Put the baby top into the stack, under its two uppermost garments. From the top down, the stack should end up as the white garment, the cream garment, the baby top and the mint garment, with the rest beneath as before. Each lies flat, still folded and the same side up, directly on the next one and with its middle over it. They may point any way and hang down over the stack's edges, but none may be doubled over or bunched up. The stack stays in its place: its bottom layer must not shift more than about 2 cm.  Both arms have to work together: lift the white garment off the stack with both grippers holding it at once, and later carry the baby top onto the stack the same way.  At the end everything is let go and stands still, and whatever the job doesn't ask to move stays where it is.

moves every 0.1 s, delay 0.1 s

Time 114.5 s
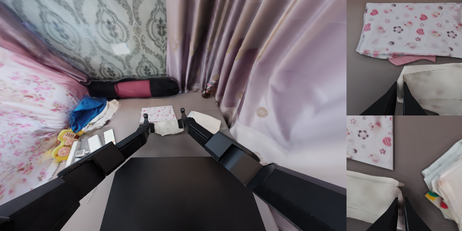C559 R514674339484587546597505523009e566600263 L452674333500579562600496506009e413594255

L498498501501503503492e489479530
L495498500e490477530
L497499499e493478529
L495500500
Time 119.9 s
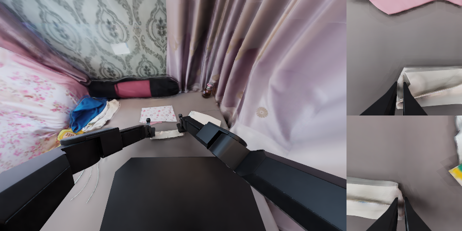C559 R515687325494600499597506525009e555593274 L453686319505598517600495503009e414582274

R502501500 L497502503
R502502500 L497502503
R502495500 L497495502
R502488499501501500492 L497488502
R500481500503500501492 L499481502503500501492
R501481498505499502492 L501477502505501499492
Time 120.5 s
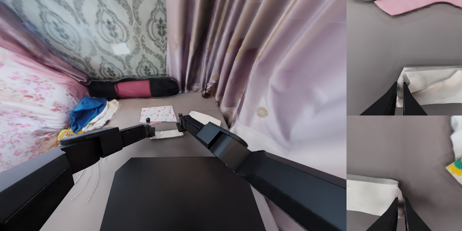C559 R515684325494600498597506523009e557594273 L452684319503598518600496505009e413582274

R500476499507498502492 L503474500506501499492
R499472499509498502492 L502470500508501499492
R499470500510499502492 L503468501509501499492
R499470499510499503492 L502468501509501499492
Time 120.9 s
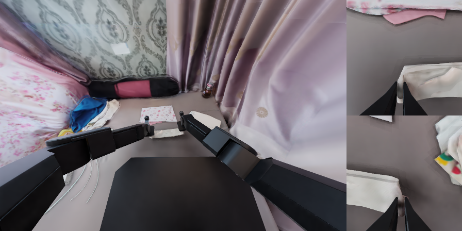C559 R516675325493600506597506522009e565598267 L452674319502597525600496504009e407579272

R499476499508498502492 L502476499507501499492
R500482498505498501492 L503482498505501498492
R500490498503499501492 L503490499503501499492
R499496498 L502495499
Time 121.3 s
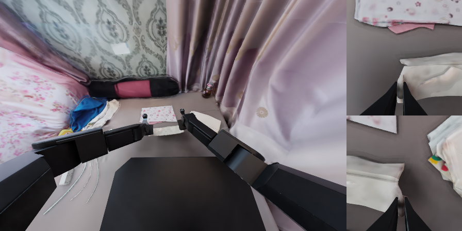C559 R516667325490599514597506523009e570599263 L452666319503594533600496504009e402576270

R500499497 L503498499
R500500497 L502498500
R500500497 L502499500
R501500497 L502499499
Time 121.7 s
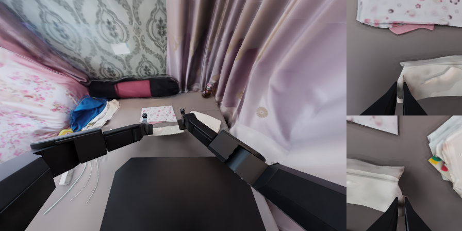C559 R515667325490598515597507523009e570599263 L452666319502594534600496503009e402576270

R500500498
hold
hold
hold
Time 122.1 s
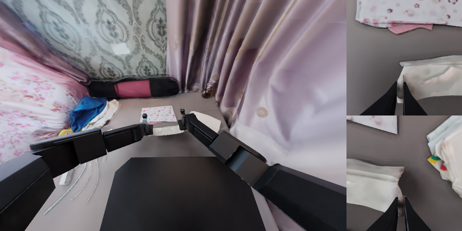C559 R516666325490598515597506523009e571599262 L453665319503594534600496503009e402576270

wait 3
R498502511 L500502512
R497503522 L499503523
R498503533 L495504533
R495499538 L493503538
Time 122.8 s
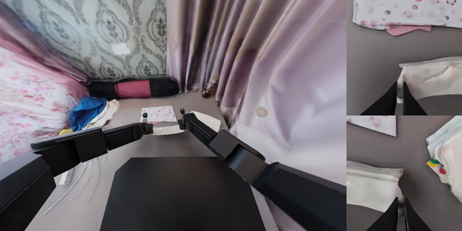C559 R516668328490598516597505525009e569598264 L453666322505594533600494502009e402576271

R496502528 L494506528
R497506517 L495509518
R500510501 L498511503
R500510492 L498513493
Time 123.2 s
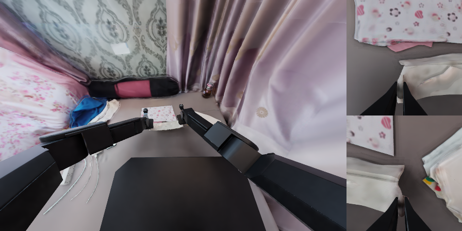C559 R515669337491598517597505525009e565595271 L452667331504594534600495502009e406576275

R500510484497501500492 L499513484499498501492
R502513476496500499492 L500514477497499500492
R502511475496500500492 L501511476
R502508477497500500492 L503508478498500499492
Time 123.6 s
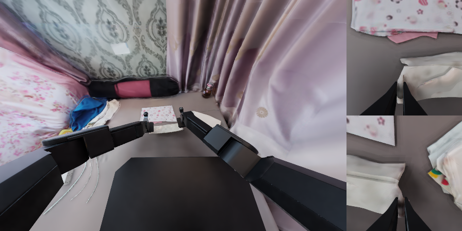C559 R515672331491599513597506524009e565597268 L452671325502594533600496503009e406578272

R503509478496500499492 L504508478496500499492
R501511480494499498492 L504510480495500500492
R501513482492498498492 L503512482494500500492
R502515482491499498492 L503513484494500499492
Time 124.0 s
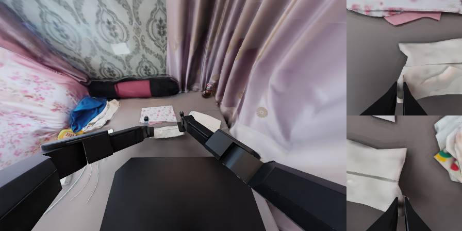C559 R515675323492599508597506524009e566599265 L453674317503596529600496503009e406580270

R504519484491500497492 L500516486494500500492
R502520485491500498492 L497519487494500501492
R500519489492500498492 L496522489494499502492
R500518492493500498492 L494521493495498502492
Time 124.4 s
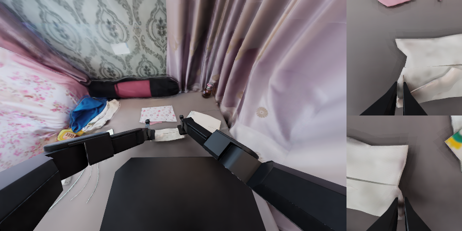C559 R517680318495600498597506524009e564599265 L455678312505597522600494502009e407581269

R500513497495500499492 L494517498497499502492
R499509498497500499492 L494513499
R499506499 L495509500
R498503500 L494507500
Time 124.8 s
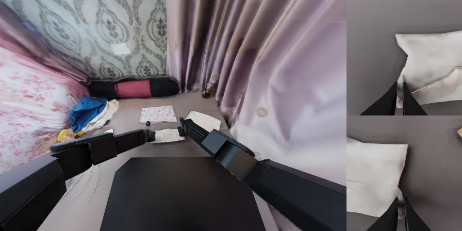C559 R517685316496600494597505523009e562598266 L454682310505598518600495503009e409583269

R498501501 L495505501
R497500501 L496504502
R497500501 L496504502
R497500501 L496504502
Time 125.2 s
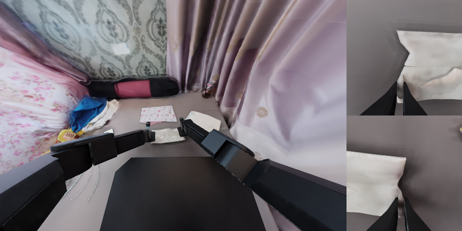C559 R517685316496600493597505524009e562598266 L454683310504598518600495503009e409583269

R498501501 L496504501
L497502501
L499502500
hold
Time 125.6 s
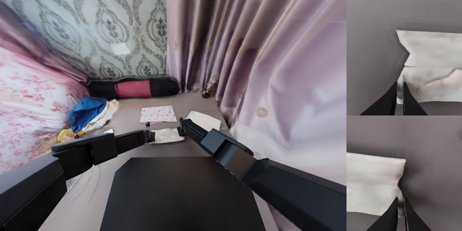C559 R516685316496600493597505524009e561598267 L453684310504598518600496503009e409583269

hold
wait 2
R500504503 L499504503
R500507505 L499507506
R500506511501500500492 L498506512
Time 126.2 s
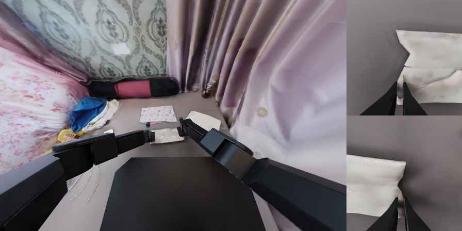C559 R516686316496600492597506524009e560597268 L453685310504598518600496503009e410583270

R500504516502501500492 L497503518
R500503520502501500492 L497501523
R499502520502501501492 L496501523
R501502515502502500492 L497501518
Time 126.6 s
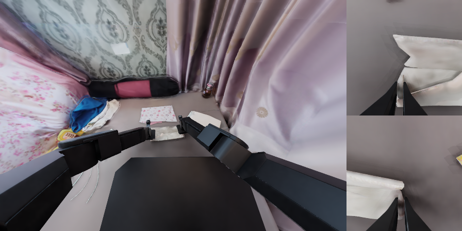C559 R516687323496600496597505525009e556594273 L453686316504598518600496503009e413583272

R502503510 L499500514
R502504504 L499500507
R502502502 L499500504
R501502500500501501516 L499500503499500500516
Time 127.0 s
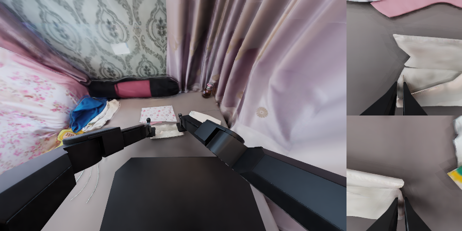C559 R515687326496600497597505525009e553591277 L453687320503598518600496503009e416583275

R501501500500501501516 L499500502499500500516
R502501500500501501513 L499499503500500500513
R502502501
hold
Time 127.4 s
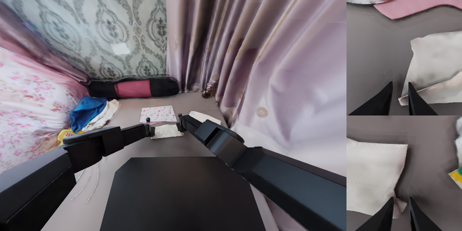C559 R515687326495600497597505525023e553591277 L452687321503598517600496504023e416582275

hold
R502502499
hold
hold
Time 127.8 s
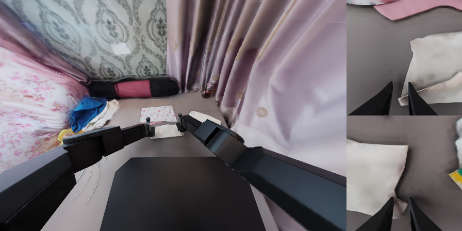C559 R515687327495600497597506524023e553592277 L452686321503598517600496504023e416582275

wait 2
R501491500 L499491500
R502481500 L498482500
R505478503503501500500 L502477501501505499500
R507478503503502500500 L501479502501508499500
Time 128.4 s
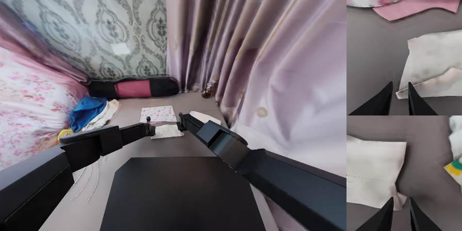C559 R516683326495600495597506522023e557593275 L453682321504599516600496503023e414581276

R510481500502504500500 L507486502501516500500
R516483500502508500500 L512491504502523501500
R522486499502510499506 L513494504501526501500
R523487499502510498506 L511496504501528502500
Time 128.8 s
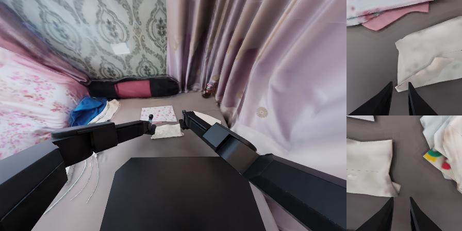C559 R521675326495600496599506512024e564596270 L457677321509598515597495478023e411576279

R522487499502510498507 L508498506502527503506
R521487499502511499500 L507499507501526503506
R522490499501511499500 L506502508501527503505
R523494499501511498500 L511503509502527502500
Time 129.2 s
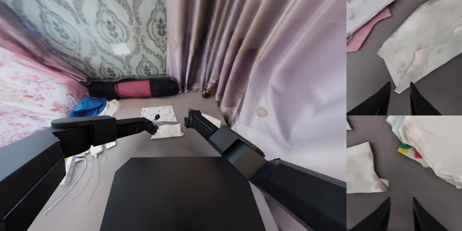C559 R529670326496600498600504495031e570597266 L461675322513598511580496441028e414571285

R524500498501511497500 L511506509502526502500
R523504497501511498500 L509508508502526502500
R525507496500511498500 L508510510503526503500
R526507496500512498500e510501495 L508510511503526503500
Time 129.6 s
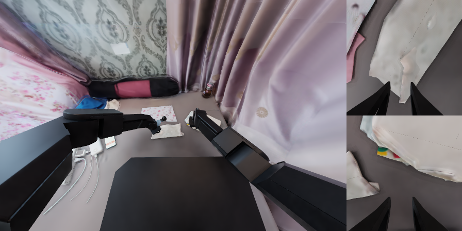C559 R537670325497600499598502478031e573598263 L468676323518598506550497413029e422568291

R525507497500512498500e509500497 L508509510502525502500
R524507497499510497500 L507508511502524502500
R517507496499507499500 L502507510503517503500
R512507495499505499500 L500506510503510503500
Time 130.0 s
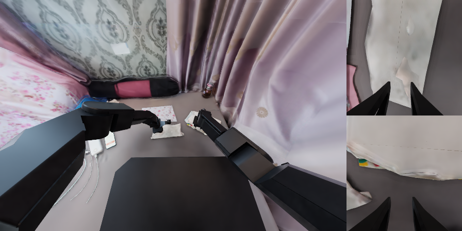C559 R544670326499600500593501464031e576598262 L473679325519598501516498401029e433567296

R511507494498503499500 L499504505501505502500
R508506494 L497503504
R507505495 L499501503
R506505496 L499501502
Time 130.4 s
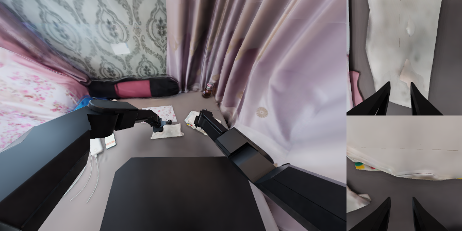C559 R546671326499600500592501461031e576598262 L473680326518598501510499400029e437567297

R506505496 L499501502
R506505496 L499501502
R505504496 L499501502
R503503497 L499501502
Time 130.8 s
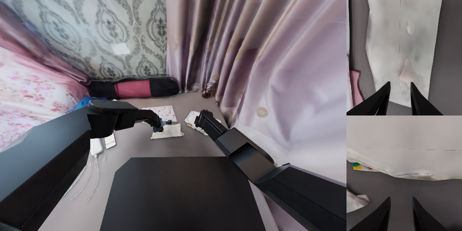C559 R547671325499600499592500460031e576598262 L473680326517598501510499400029e437567297

R501502499 L500501502
R500501500
hold
hold
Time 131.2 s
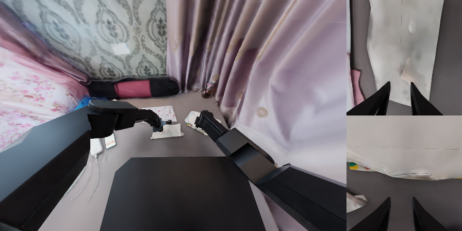C559 R548672325500600499592500460031e576598261 L473680327517599502510500400029e438567297

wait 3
L501504499
L502507499500501499500
L502508497
L500510495500501501500
L499512492
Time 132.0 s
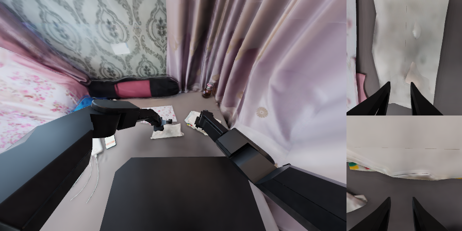C559 R548672325500600499592500460031e576598261 L474680329518598503508502400029e440567297

L500512490
L500512492499501500500
L499513493
L497512493
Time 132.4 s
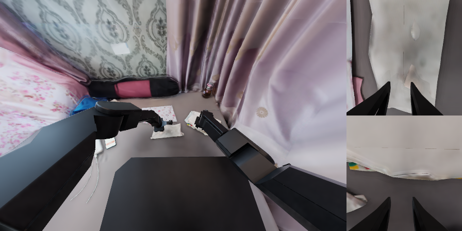C559 R548672325500600499592500460031e576598261 L475682329518598504507502400029e442569297

L497510492
L497508493e499509494
L498508494e500509494
L502508493498498499500
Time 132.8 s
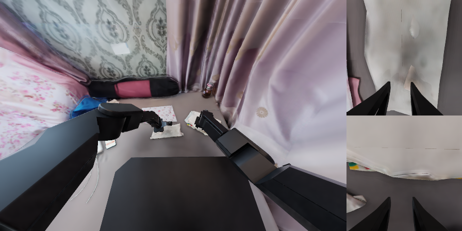C559 R548672325500600499592500460031e576598261 L474684328517599503505502400029e443570296

L500507495
L501507495
L500507494
L500508493
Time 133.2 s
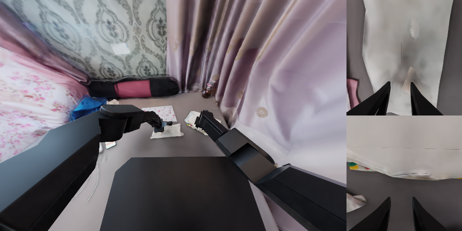C559 R548672325500600499592500460031e576598261 L474685328517598503506502400029e445572295

L500508493
L500509493
L500509492
L500500500500500500500
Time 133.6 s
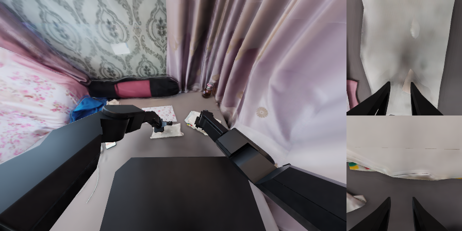C559 R548672325500600499592500460031e576598261 L474686329517598503506502400030e446572295

hold
hold
L500502497
L500501497
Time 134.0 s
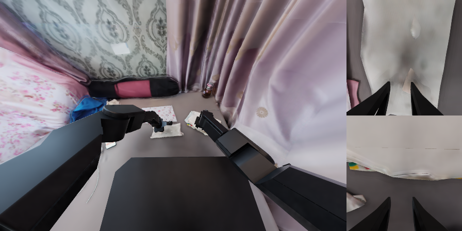C559 R548672325500600499592500460031e576598261 L474686329517598503506502400030e446572295

L502500497
L502500497
L500501498
L497501499
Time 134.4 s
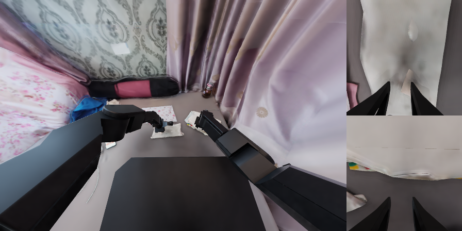C559 R548672325500600499592500460031e576598261 L475686328518598503505502400030e446572295

L497501500
L497501499
L497501500500499500489
L498501500500500500489
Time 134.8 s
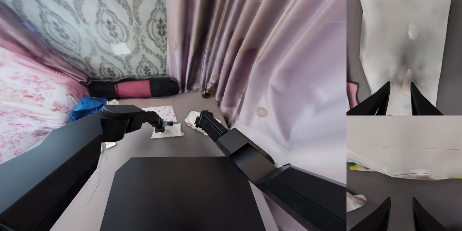C559 R548672325500600499592500460031e576598261 L475686328518598503505502400027e446572295

L500501500500500500494
hold
hold
hold
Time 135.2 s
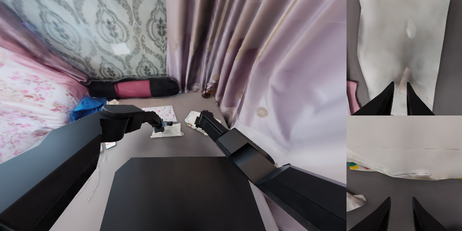C559 R548672325500600499592500460031e576598261 L474686328517598503506502400018e445572295

L500501500500500500493
L501501501500500500493
L500501501500500500485
L500501502500500500489
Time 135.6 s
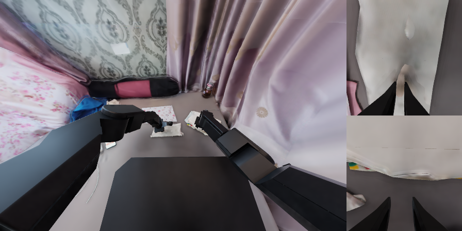C559 R548672325500600499592500460031e576598261 L474686328517598503506502400011e445572295

L499501502500500500491
L498501503500499500491
L497501503500499501491
L497501503
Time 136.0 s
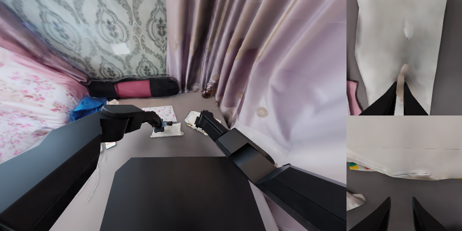C559 R548672325500600499592500460031e576598261 L474686329518598503506501400010e445572295

hold
hold
hold
hold
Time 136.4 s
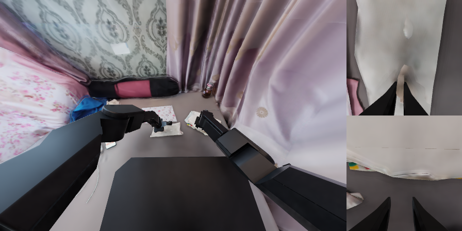C559 R548672325500600499592500460031e576598261 L474686329517598503506502400010e446572295

hold
L501495494498500500491
L502489489495500500491
L507484486493500497491
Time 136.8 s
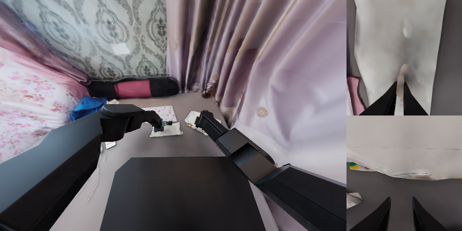C559 R548672325500600499592500460031e576598261 L474684329515599501506500400009e445571296

L502483489494500497492
L501483489494500498492
L502484488494500498492
L504486485494501497492
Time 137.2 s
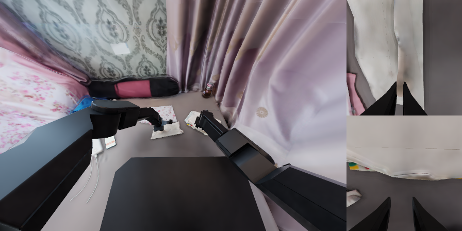C559 R548672325500600499592500460031e576598261 L474678325516599493507492401008e439567297

L505487483494501497492
L504489482494500498492
L504490481494500498492
L504493479494500497492
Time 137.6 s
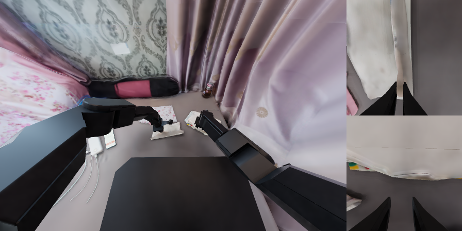C559 R548672325500600499592500460031e576598261 L475674320516598486507484401009e434565298

L504494478494500497492
L504498478494500498492
L504501476493501498492
L504503476493501498492
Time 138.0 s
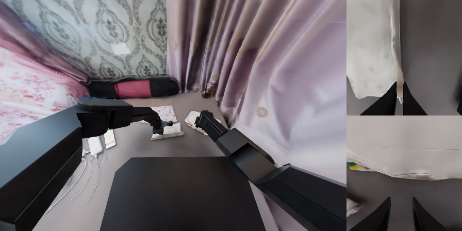C559 R548672325500600499592500460031e576598261 L475672314517596479507478403008e431564297

L503507474493500498492
L503511474493500498492
L502513475493500499492
L501511482495499499522
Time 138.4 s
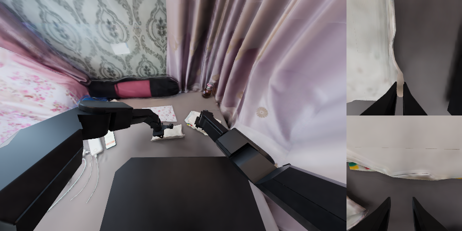C559 R548672325500600499592500460031e576598261 L476673308519594472506471405008e431566296

L499509487497499500522
L498507489498500500517
L499504494
L499504494
